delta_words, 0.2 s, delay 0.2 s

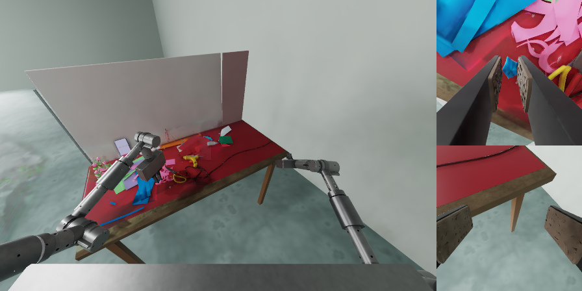R 398 665 649, -1 68 73, 100 0 1, 78. L -349 681 536, 0 100 0, 39 0 92, 16. Base. Camera 754, -1 63 78, 100 1 0

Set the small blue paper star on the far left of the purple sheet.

R right 0 tipaway 0 L left 1 up 12 away 6 tipaway 1 close 2
